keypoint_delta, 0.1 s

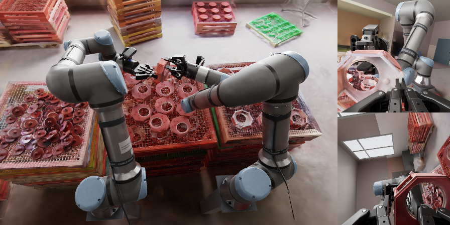R -9 649 700, -90 0 43, -5 99 -12, 42. L -63 685 645, 90 1 -43, -42 -14 -89, 5. Camera 954, 0 85 53, 100 0 0

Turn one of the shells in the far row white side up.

R539501491503496504502505503 L501495502504506505499505496
